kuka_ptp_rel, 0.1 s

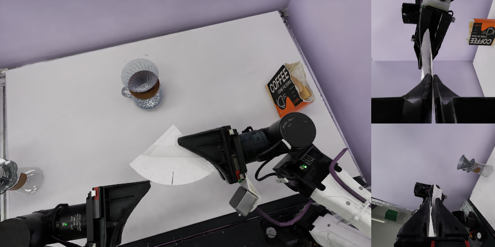R joints 27 66 45 24 -63 -103, 238 -27 357, -2 100 3, 29 4 -95, 8. L joints -24 50 36 20 72 84, 181 62 340, -10 -99 2, 0 -2 -100, 0. Camera 138 -3 781, 31 -8 -95, -25 -97 0

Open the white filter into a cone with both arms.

R: PTP_REL {A1 0.00, A2 0.05, A3 -0.06, A4 0.11, A5 0.03, A6 0.02}
R: GRIP(7.4)
L: GRIP(0.0)
